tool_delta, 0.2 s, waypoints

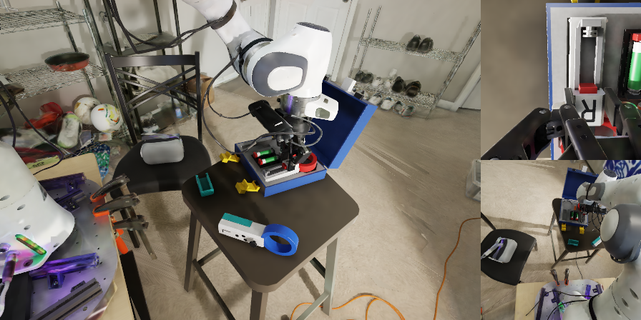R 147 434 516, 1 100 -1, -39 1 92, 34. Camera 441, 2 64 77, 100 -3 0

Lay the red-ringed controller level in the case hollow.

R497498507500503500466
